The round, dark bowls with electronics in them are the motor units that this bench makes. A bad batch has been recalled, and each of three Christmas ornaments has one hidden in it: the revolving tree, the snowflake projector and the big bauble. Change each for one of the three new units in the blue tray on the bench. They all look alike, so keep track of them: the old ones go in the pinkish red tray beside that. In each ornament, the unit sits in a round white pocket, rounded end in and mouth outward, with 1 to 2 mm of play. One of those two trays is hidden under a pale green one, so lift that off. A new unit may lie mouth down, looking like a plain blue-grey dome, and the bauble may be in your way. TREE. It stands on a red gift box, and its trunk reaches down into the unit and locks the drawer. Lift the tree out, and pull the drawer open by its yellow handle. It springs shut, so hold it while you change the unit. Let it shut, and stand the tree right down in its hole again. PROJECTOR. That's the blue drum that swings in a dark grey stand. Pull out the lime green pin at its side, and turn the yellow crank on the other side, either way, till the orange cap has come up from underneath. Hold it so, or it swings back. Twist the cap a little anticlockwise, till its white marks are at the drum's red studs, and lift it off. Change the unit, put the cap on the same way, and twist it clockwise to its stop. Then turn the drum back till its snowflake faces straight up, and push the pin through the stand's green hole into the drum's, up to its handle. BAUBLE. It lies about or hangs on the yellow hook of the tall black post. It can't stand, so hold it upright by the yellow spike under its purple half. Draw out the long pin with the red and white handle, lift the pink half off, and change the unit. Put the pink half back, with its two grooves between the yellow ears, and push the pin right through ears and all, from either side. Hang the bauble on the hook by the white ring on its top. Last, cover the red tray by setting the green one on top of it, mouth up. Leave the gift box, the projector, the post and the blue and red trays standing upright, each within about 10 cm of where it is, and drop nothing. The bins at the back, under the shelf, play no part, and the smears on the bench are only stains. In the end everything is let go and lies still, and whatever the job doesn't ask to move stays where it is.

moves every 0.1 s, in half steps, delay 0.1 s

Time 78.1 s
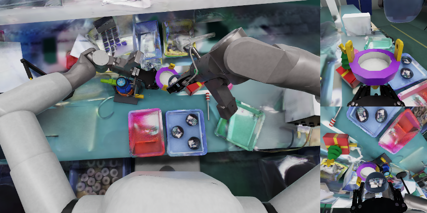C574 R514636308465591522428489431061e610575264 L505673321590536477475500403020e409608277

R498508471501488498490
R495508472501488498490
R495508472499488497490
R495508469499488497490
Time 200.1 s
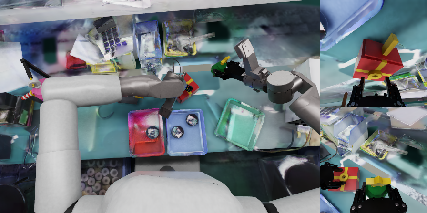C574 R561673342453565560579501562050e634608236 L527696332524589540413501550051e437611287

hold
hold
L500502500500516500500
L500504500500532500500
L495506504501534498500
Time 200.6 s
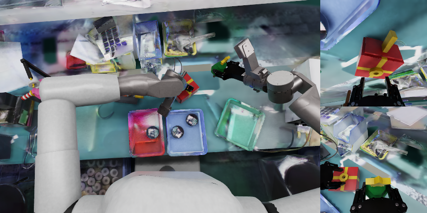C574 R561673342453565560579500562050e634608236 L528695331526588539416501555051e436610287

L495506504501532498500
L495508504503532499500
L497508505503534499500
L495510504500518500500
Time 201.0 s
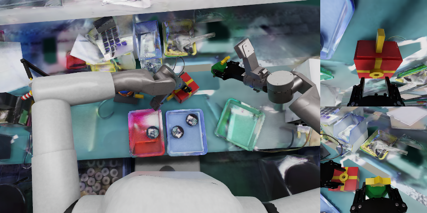C574 R561673342453565560579500562050e634608236 L528696331537587532433501574051e433608287

L493508505
L497508501
L500510500
L500512500
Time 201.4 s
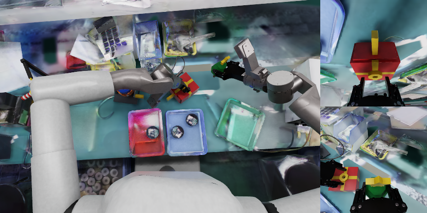C574 R561673342453565560579500562050e634608236 L528698332539587529439501580051e433607287

L500512500
L501508498
L501504498500500500460
L503504499500500500460
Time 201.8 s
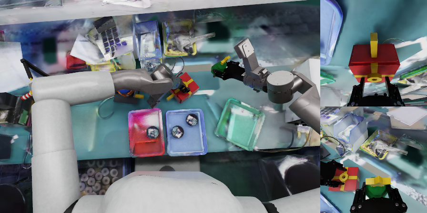C574 R561673342453565560579500562050e634608236 L527699332539587529439501579046e433608287

L503504499500500500461
L500502500500500500465
L500502500500500500465
L503502499500500500465
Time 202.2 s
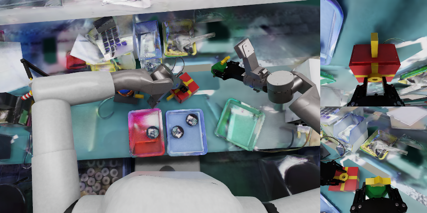C574 R561673342453565560579500562050e634608236 L528699332539587529439501579036e433608287

L503502499
L500504500
L500504500
L503502499
L502502501
L500502500
L500504500
L503504499
L505494503
L506486506501500498490
L508478509502500497490
L511470513505500496490
L515462518506500494490
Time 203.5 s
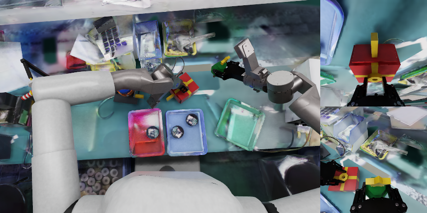C574 R561673342453565560579500562050e634608236 L527699332538588528439501580036e434607287

L519456523507498492490
L527460529507498492490
L535468532506500494490
L538474534505500496490
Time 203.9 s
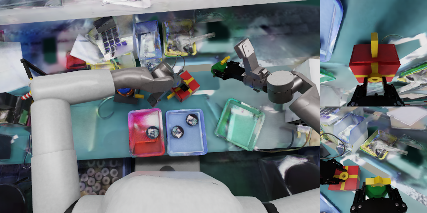C574 R561673342453565560579500562050e634608236 L529697333539587529439501579036e434606287

L537474531503500495490
L529474526504500493490
L528478523506500494490
L530480524503500495490
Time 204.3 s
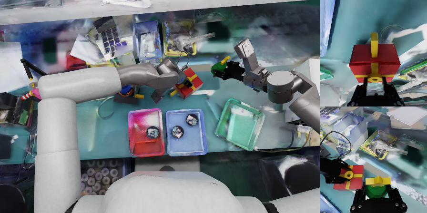C574 R561673342453565560579500562050e634608236 L532696337539587529439501580036e439606288

L533478524503500495490
L528478523503500495490
L525478524505500496490
L525480524505500496490
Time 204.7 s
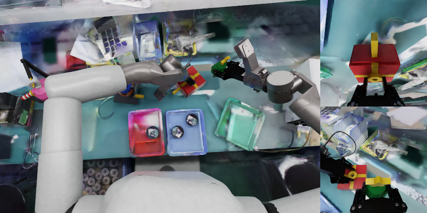C574 R561673342453565560579500562050e634608236 L535696339539587529440501580036e443607288

L524480519503500495490e509510501
L522480518503500495490e506512501
L522480518504498493490
L524478519504500493490
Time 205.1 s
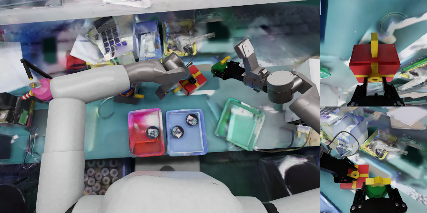C574 R561673342453565560579500562050e634608236 L537696341539588529440500580036e445609288

L525478517503500495490
L522478518503500495490
L520478517503500495490
L519480516503500495490
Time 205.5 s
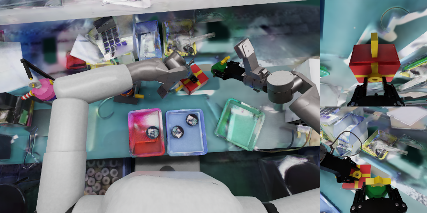C574 R561673342453565560579500562050e634608236 L539696342539587529440501580036e447609288

L519480516503498495490
L519480516503498495490
L519480516503500495490
L521478515503500495490e505512499
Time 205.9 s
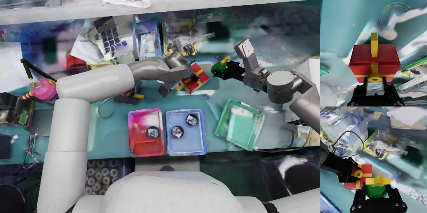C574 R561673342453565560579500562050e634608236 L540696343539587529440501580036e448610288

L521480515503500495490e505512499
L521480515504498493490
L521478515503500495490
L520478514503500495490
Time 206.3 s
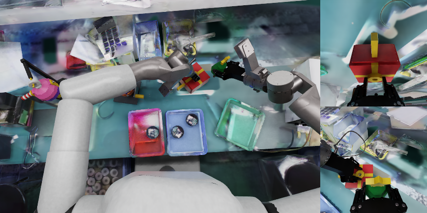C574 R561673342453565560579500562050e634608236 L541696344539587529440501580036e449612288

L516478512503500495490
L515478511503500495490
L515478511503500495490
L513478510505500496490
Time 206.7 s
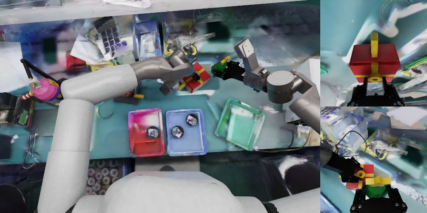C574 R561673342453565560579500562050e634608236 L542696344539587528440501580036e450612288

L513478510505500496490
L511480509
L507486508
L504494505
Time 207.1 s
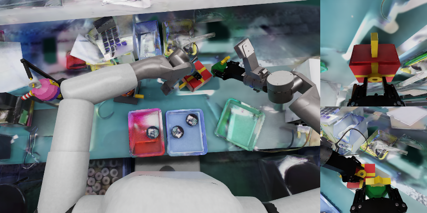C574 R561673342453565560579500562050e634608236 L543694345541586530440501580036e450611288

hold
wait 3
L498502499
L497506498
L496508495497500501490
